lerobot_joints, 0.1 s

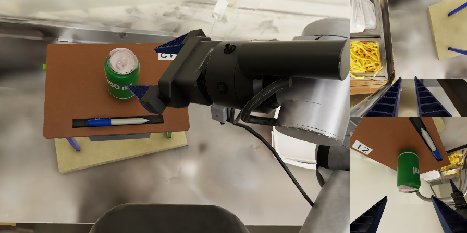R joints -85 -56 20 -115 -93 87 111, 377 1 439, 35 59 -73, -86 51 0, 87. L joints -84 115 -59 -113 112 90 63, 299 387 308, 17 1 -99, 0 -100 -1, 27. Camera 142 10 878, 32 -13 -94, 1 -99 14
{"right_j1.pos": -85.4, "right_j2.pos": -56.0, "right_j3.pos": 19.9, "right_j4.pos": -115.1, "right_j5.pos": -92.7, "right_j6.pos": 87.0, "right_j7.pos": 110.6, "right_grip.pos": 84, "left_j1.pos": -84.3, "left_j2.pos": 114.5, "left_j3.pos": -58.9, "left_j4.pos": -113.3, "left_j5.pos": 111.6, "left_j6.pos": 89.7, "left_j7.pos": 63.4, "left_grip.pos": 26}

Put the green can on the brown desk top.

{"done": true}
